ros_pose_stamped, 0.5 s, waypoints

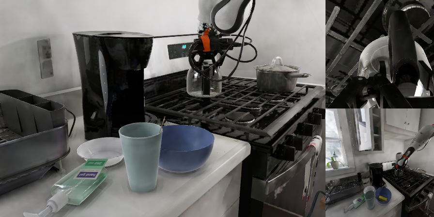R 565 0 147, 20 -31 -93, 83 56 -1, 48. Camera 28 989 334, 58 -76 -29, -80 -61 -2
pose: {position: {x: 0.5648, y: 0.0001, z: 0.1469}, orientation: {x: 0.459, y: 0.869, z: -0.093, w: 0.162}}
gripper: {position: 0.0482}

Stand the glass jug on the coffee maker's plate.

pose: {position: {x: 0.5696, y: -0.0045, z: 0.1486}, orientation: {x: 0.457, y: 0.866, z: -0.093, w: 0.178}}
gripper: {position: 0.0477}
